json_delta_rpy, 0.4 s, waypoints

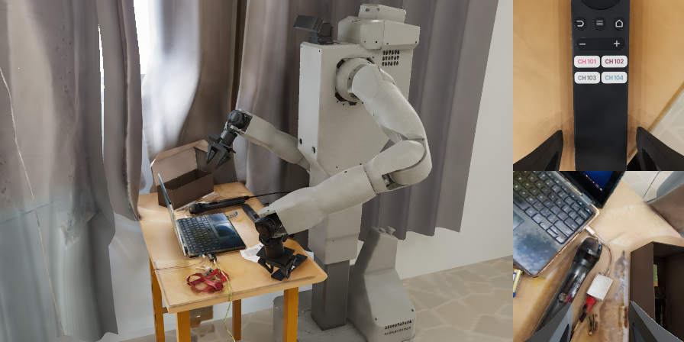R 469 -185 197, 60 21 -78, 59 -77 24, 44. L 418 406 18, -26 -18 -95, -57 82 0, 58. Camera 976 1694 874, -33 -88 -34, -94 35 0

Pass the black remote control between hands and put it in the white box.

{"right": {"position": {"x": 0.1, "y": 0.0, "z": 0.1}, "grip": 0.50}, "left": {"position": {"x": -0.8, "y": -0.2, "z": -4.2}, "rotation": {"roll": -0.1, "pitch": 0.2, "yaw": -0.1}, "grip": 0.66}}
